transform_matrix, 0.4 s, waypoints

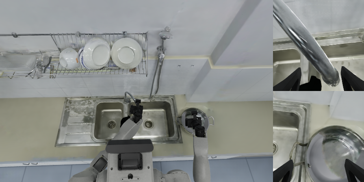R 464 -502 261, 71 -6 -70, 3 -99 12, 77. L 597 -45 227, 77 4 -63, -5 -99 -12, 60. Camera 44 -11 1518, 48 -3 -88, -2 -100 2
right matrix: 0.704 0.032 0.710 0.464 0.106 -0.993 -0.060 -0.502 0.702 0.117 -0.702 0.261; gripper: 0.077
left matrix: 0.632 -0.046 0.774 0.597 -0.118 -0.992 0.038 -0.045 0.766 -0.115 -0.632 0.227; gripper: 0.060

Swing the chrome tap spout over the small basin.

right matrix: 0.756 -0.033 0.654 0.456 0.081 -0.986 -0.144 -0.564 0.649 0.162 -0.743 0.251; gripper: 0.063
left matrix: 0.657 -0.076 0.750 0.586 -0.101 -0.995 -0.012 -0.016 0.747 -0.068 -0.661 0.214; gripper: 0.035
